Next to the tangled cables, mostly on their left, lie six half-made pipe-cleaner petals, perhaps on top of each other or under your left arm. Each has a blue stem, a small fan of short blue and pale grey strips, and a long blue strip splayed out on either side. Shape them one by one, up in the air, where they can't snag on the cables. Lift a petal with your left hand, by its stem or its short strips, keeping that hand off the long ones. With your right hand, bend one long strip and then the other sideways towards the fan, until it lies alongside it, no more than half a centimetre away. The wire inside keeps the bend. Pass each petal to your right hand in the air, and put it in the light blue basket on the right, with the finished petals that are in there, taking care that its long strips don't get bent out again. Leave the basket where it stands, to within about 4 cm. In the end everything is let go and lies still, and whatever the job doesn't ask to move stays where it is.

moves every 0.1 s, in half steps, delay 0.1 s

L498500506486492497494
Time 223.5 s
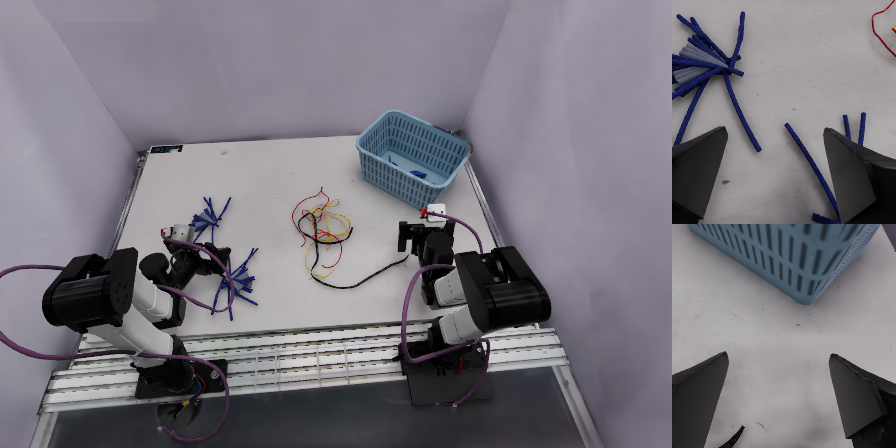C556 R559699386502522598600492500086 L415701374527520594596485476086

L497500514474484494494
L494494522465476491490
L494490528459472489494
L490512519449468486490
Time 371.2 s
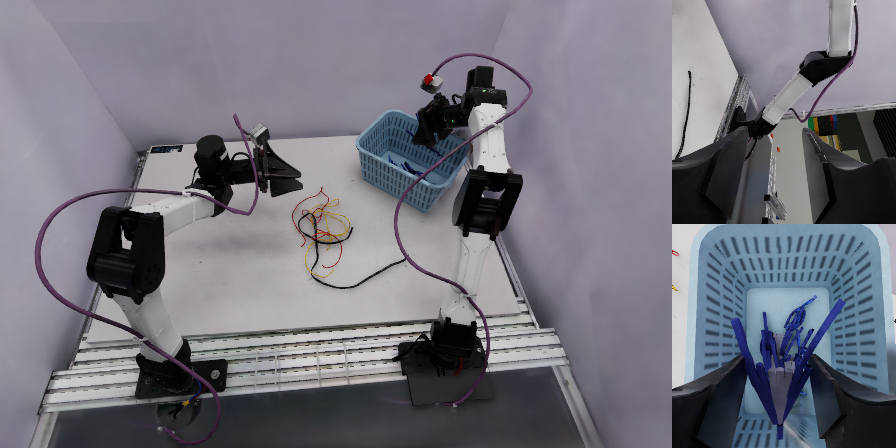C556 R557663441434556550561501579051 L479649389599501516504402482049

R484598501482498480500 L502504502
R482604499478498478500 L502504502
R480608496478498478500 L502504502
R482604497478500480500 L502504502
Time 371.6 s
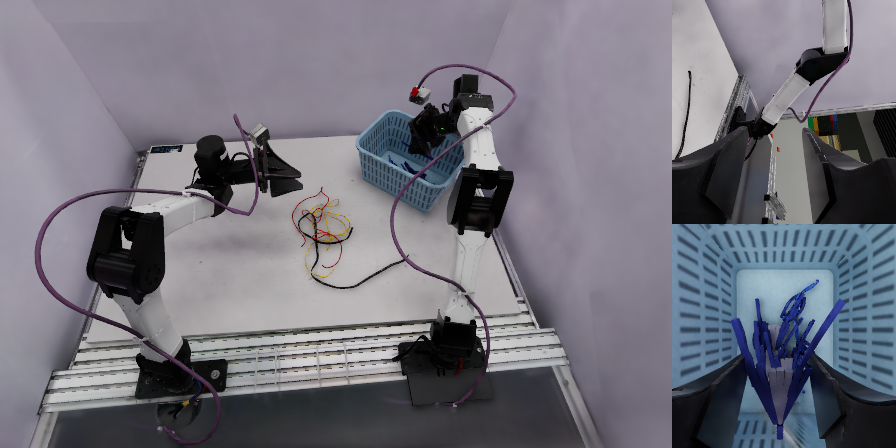C556 R556676443441567546561499580051 L479649389599501516504402482049

R486594495480500480500 L502504502
R489584493481500482500 L502504502
R489580493481500482500 L502504502
R489572493483500485500 L500504502
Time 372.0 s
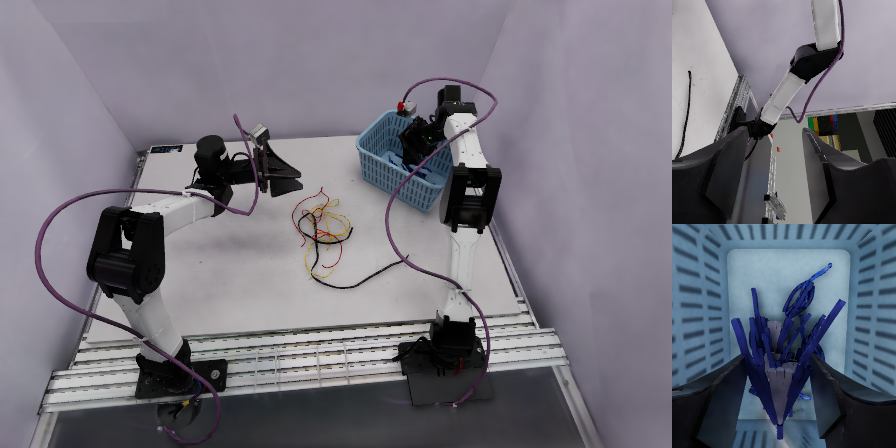C556 R554687443447574541560499580051 L479649389599501516504402482049

R488560495485500487500 L500504502
R490538495489500491500 L500504502
R492526495493500491500 L502504502
R493522493493500493500
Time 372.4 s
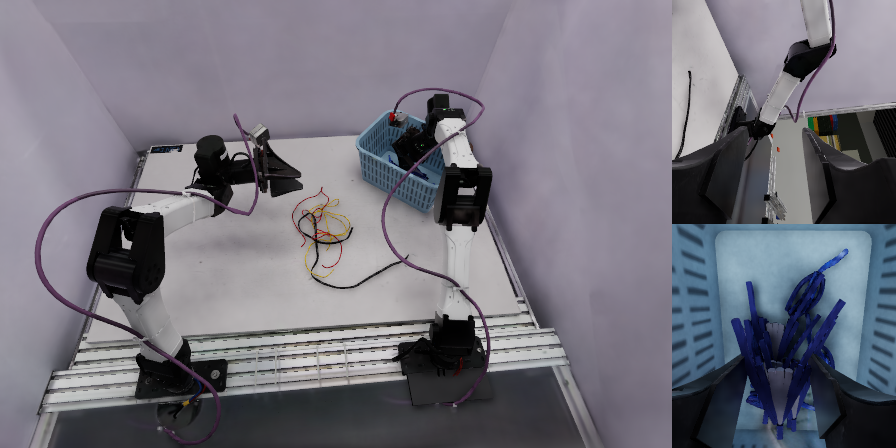C556 R553697444452580536560500580051 L479649389599501516504402482049

R491524493493500493500 L500504502
R489524491492498495500 L500504502
R489526491492498495500
R489524493492498495500
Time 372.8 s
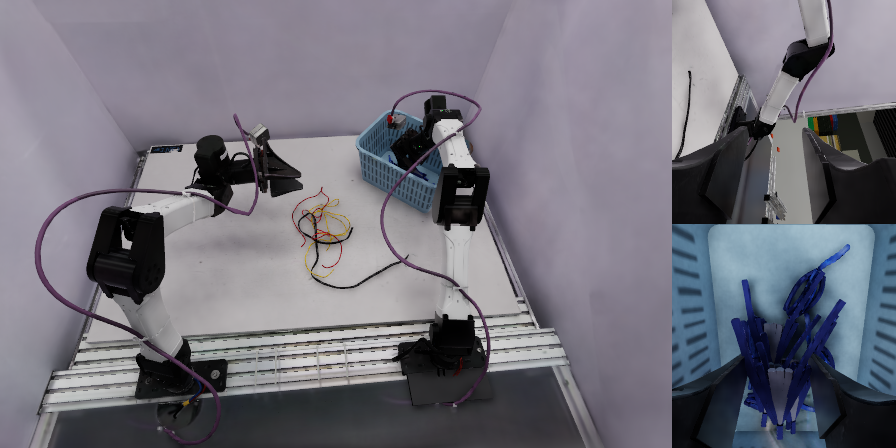C556 R553699444455582535561499580051 L479649389599501516504402482049

R489524493492500495500
R489524493492500495500
R489520491492498497500
R489514491492498499500
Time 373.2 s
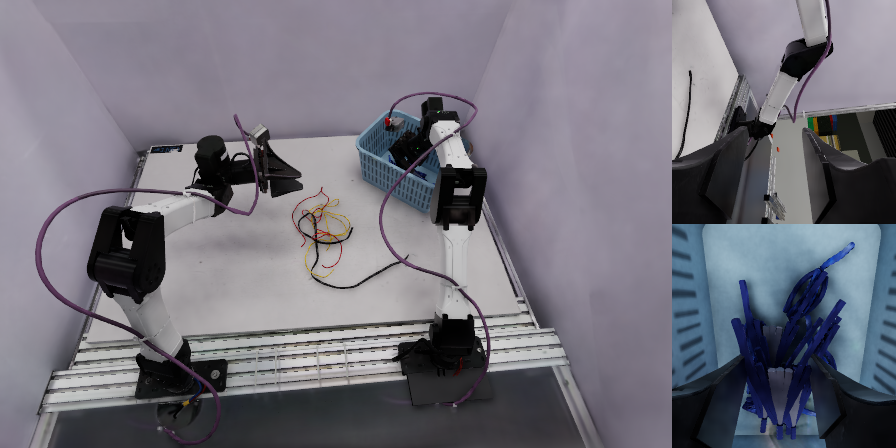C556 R552702444457584534561499580051 L479650389599501516504402482049

R491510491494500500500
R491510489494500500500
R491508487494500500500
R491508487494500501500
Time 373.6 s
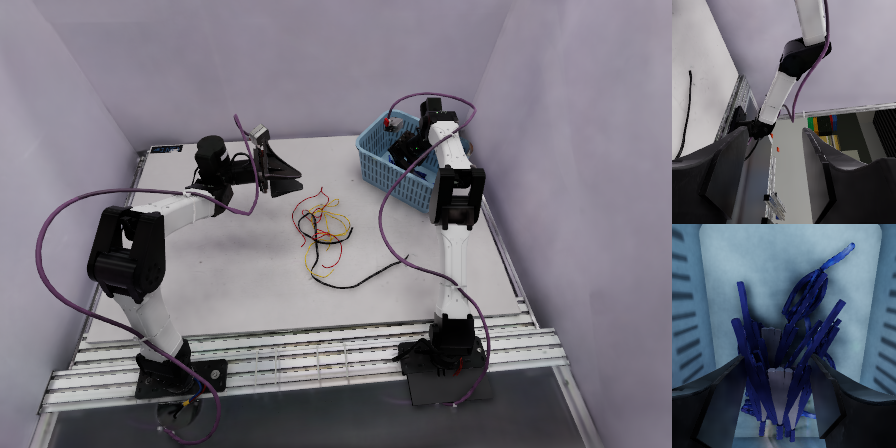C556 R552702445457584534561499580051 L479650389599501516504402482049

R491508487494500501500
R493508487494500501500
R497506490
R499504492
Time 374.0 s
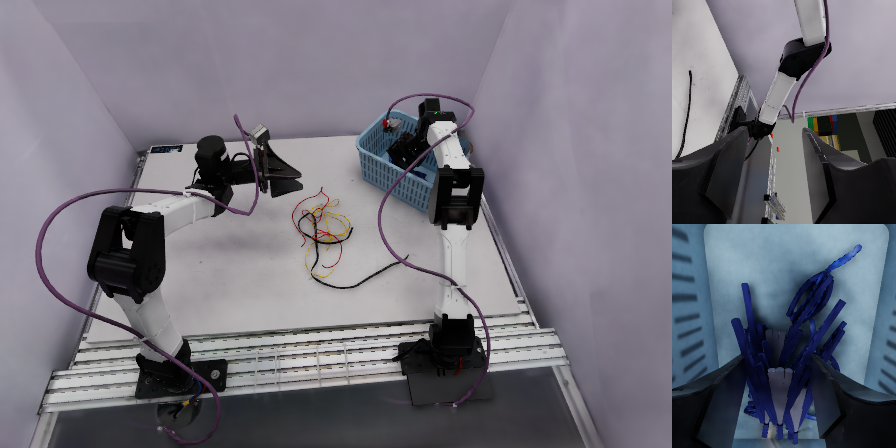C556 R551703444457584532560500580051 L479650389599501516504402482049

R498500496
hold
hold
hold
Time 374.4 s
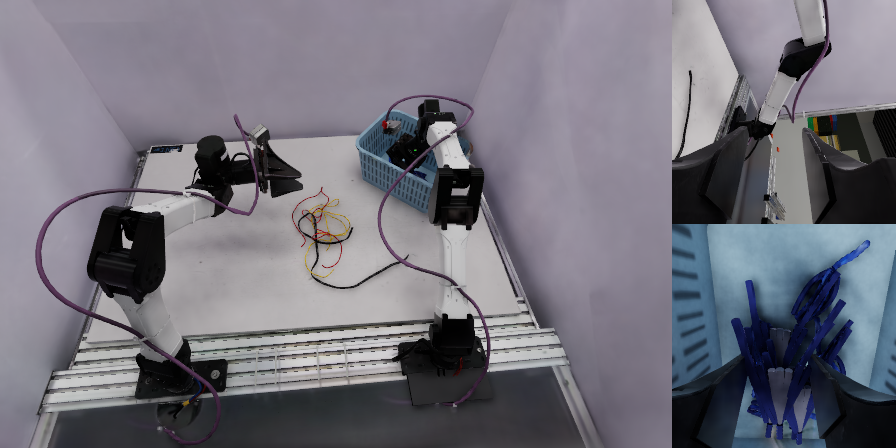C556 R551704443457585531560501580051 L479650389599501516504402482049

hold
R500498500500500500514
R500498500500500500508
R500498500500500500506
R500498502
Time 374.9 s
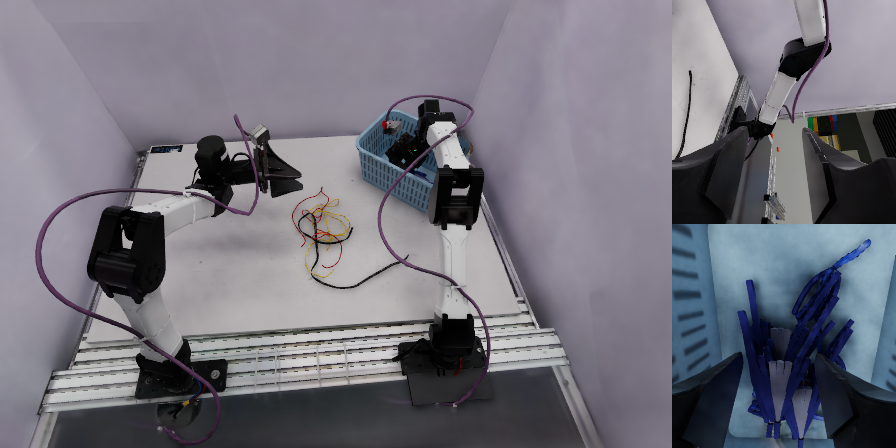C556 R551704443457585531560501580061 L479650389599501516504402482049

R500496502
R500496502
R500496504
R502470504507500507500
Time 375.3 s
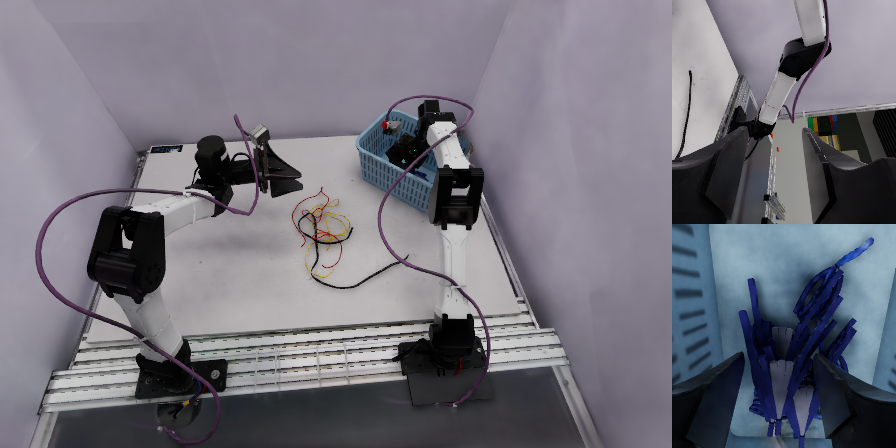C556 R551704442457585530560502580060 L479650389599501516504402482049

R506442504513500513500
R512402503520500524500
R516362501528500530500
R526334500533500535500
R530324499537502537500
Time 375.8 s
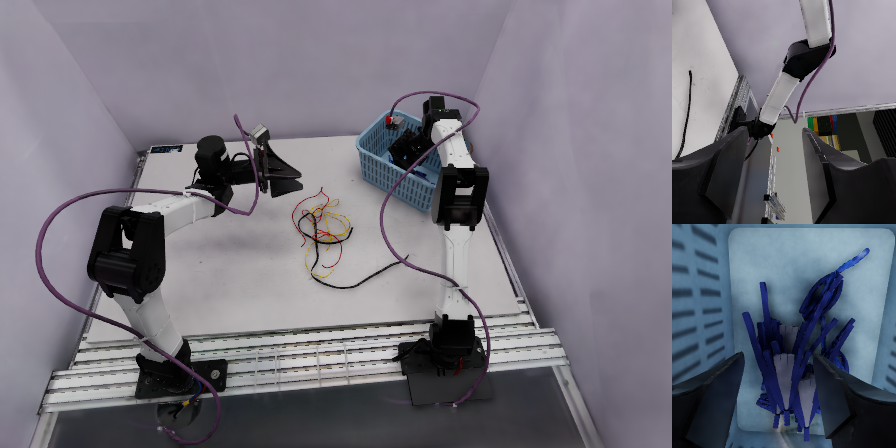C556 R551696442450580533559504580060 L479650389599501516504402482049

R525342494533500537500
R517364491529498537500
R509386493525496532500
R509396493522496530500
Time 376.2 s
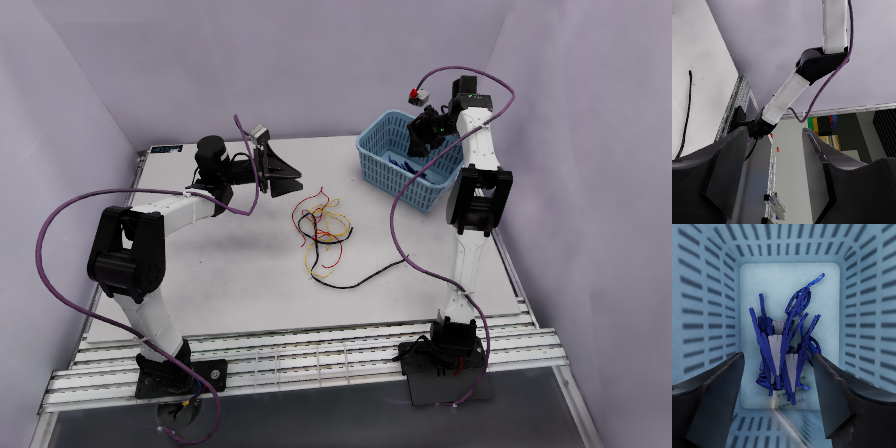C556 R556674441440566545561501579060 L479650389599501516504402482049

R509404493520496524500
R508406495522496522500
R508408495521498518500
R507410493521498516500
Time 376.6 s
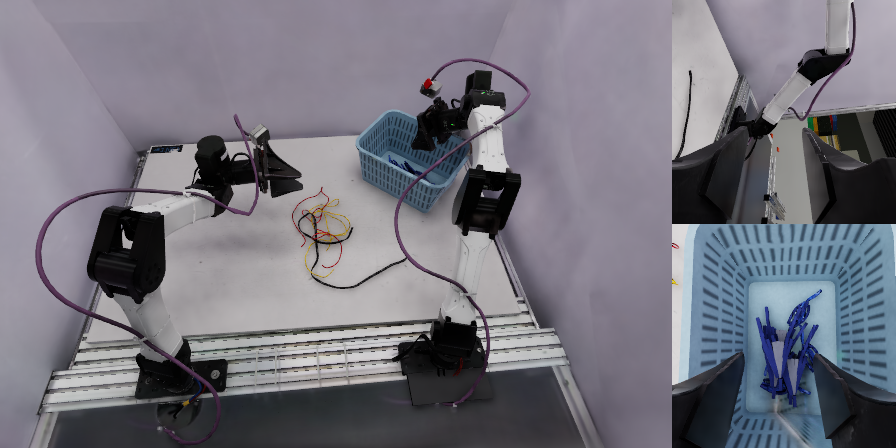C556 R557667441433557548561505579060 L479650389599501516504402482049

R506422497519498510500
R504434498517498507500
R504444500518498503500
R504452498514498503500
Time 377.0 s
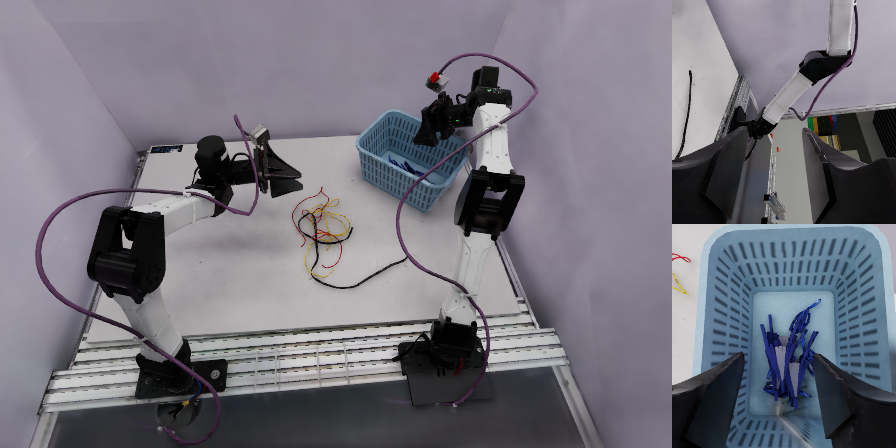C556 R557662440430552549560505580060 L479650389599501516504402482049

R506454499514500503500
R506454499514500503500
R506458499514500501500
R506470500510500501500
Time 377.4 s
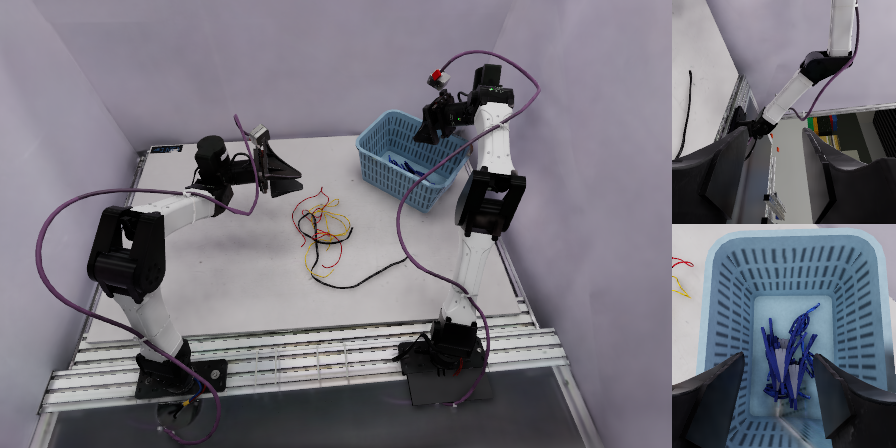C556 R558658440430550551560503580060 L479650389599501516504402482049

R502492500
R500514502
R500522502
R500522502
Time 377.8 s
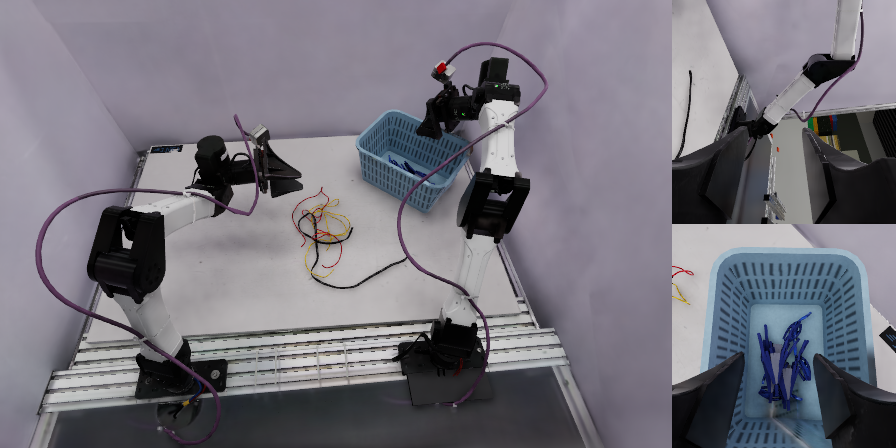C556 R558653440430547553560499580060 L479650389599501516504402482049

R500520502
R502516502
R502514502
R500514502
R500514502
R502514502
R502512502
R502512502
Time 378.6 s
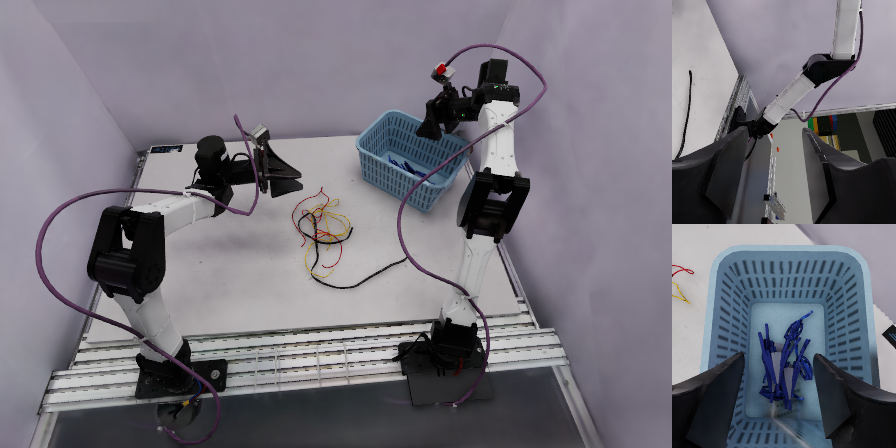C556 R558654440429547553560500580060 L479650389599501516504402482049

R500508502
hold
hold
hold
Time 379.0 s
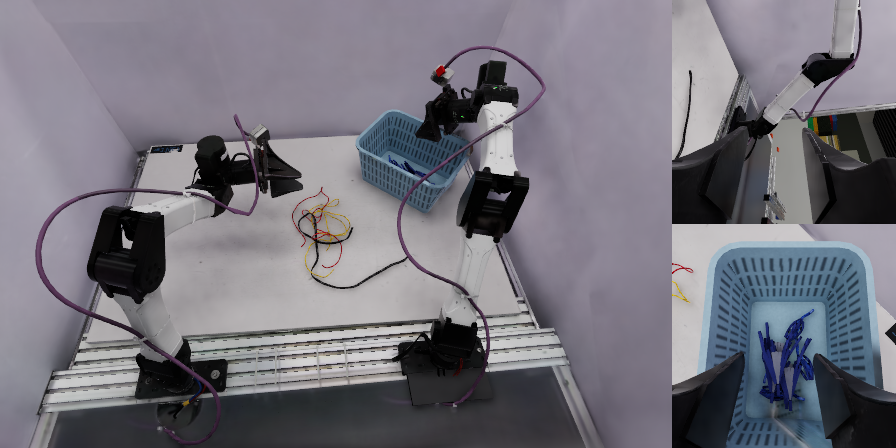C556 R558656440429548552560501580060 L479650389599501516504402483049

hold
hold
hold
hold
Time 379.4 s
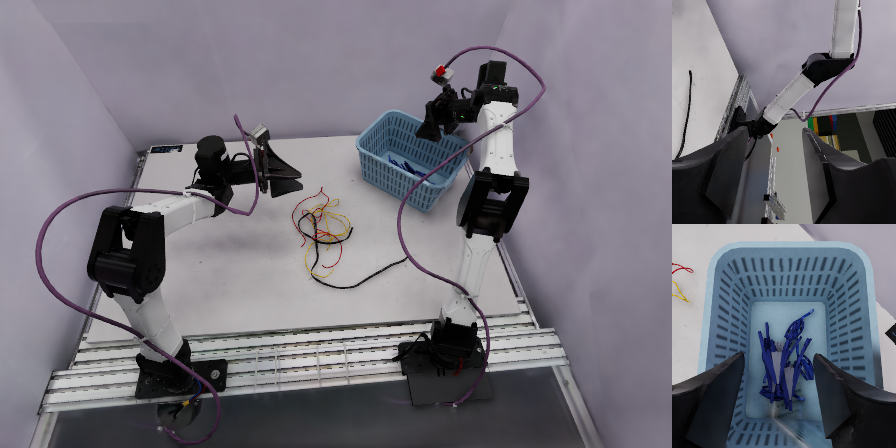C556 R558656440429548552560501580060 L479650389599501516504402483049

hold
hold
hold
hold
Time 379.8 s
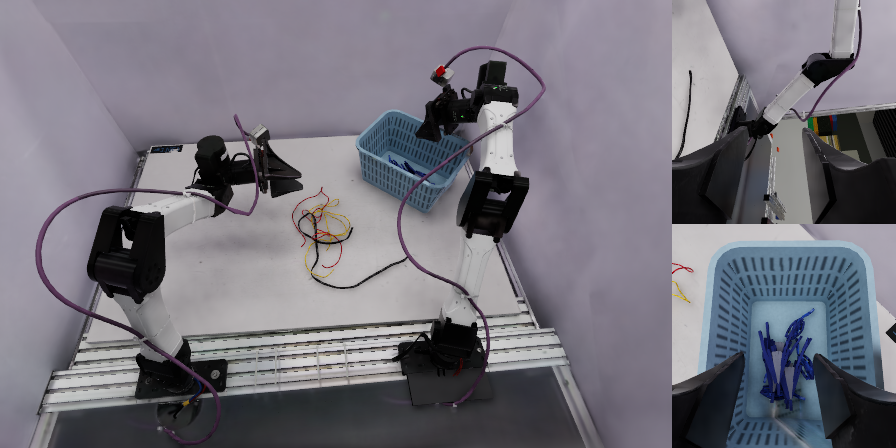C556 R558656440429548552560501580060 L479650389599501516504402483049

hold
hold
hold
hold
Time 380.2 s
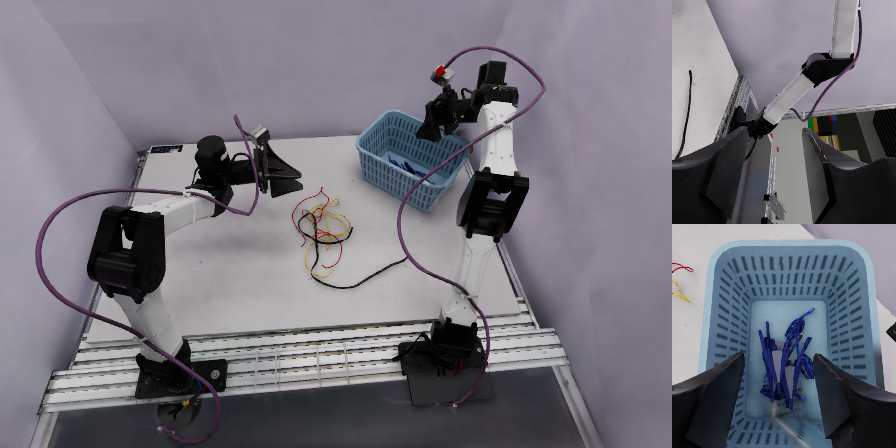C556 R558656440430548552560502580060 L479650389599501516504402483049

done
